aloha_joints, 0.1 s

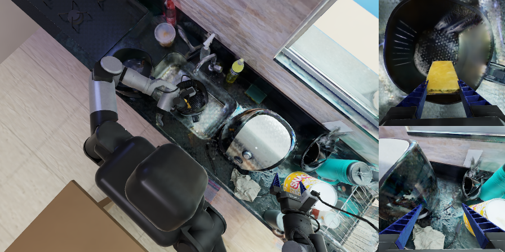R joints 38 -65 -57 -123 -107 57 -113, 344 -410 396, 76 33 -57, 38 -93 -3, 103. L joints -58 66 -79 -115 48 58 31, 348 194 94, 28 -9 -95, -31 -95 0, 68. Camera 161 -4 1153, 10 7 -99, 66 -75 1
[-1.005, 1.144, -1.370, -2.005, 0.843, 1.012, 0.540, 0.65, 0.657, -1.138, -0.991, -2.145, -1.859, 0.989, -1.976, 1.00]

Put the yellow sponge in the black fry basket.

[-0.985, 1.157, -1.363, -2.027, 0.785, 0.988, 0.508, 0.54, 0.657, -1.138, -0.991, -2.145, -1.859, 0.989, -1.976, 1.00]
